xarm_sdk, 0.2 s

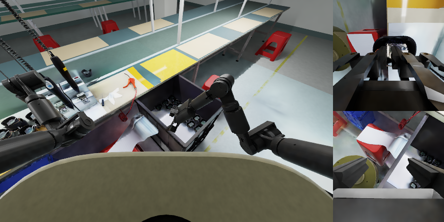R 448 -14 123, 12 49 -86, 97 -23 1, 78. L 454 600 48, 0 0 -100, 75 66 0, 9. Base. Camera 117 0 686, 59 0 -81, 0 -100 0
right.set_servo_cartesian([448.3, -13.9, 123.1, 179.6, -30.3, 77.0])
right.set_gripper_position(850)
left.set_servo_cartesian([454.1, 599.7, 47.6, 179.7, 0.0, 131.6])
left.set_gripper_position(95)
base.move(0.0, 0.0, 0.0)

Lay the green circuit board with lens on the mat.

right.set_servo_cartesian([448.3, -13.8, 123.3, 179.7, -30.4, 76.9])
left.set_servo_cartesian([454.3, 599.8, 47.7, 179.6, 0.0, 131.6])
left.set_gripper_position(40)
base.move(-0.1, 0.0, 0.0)
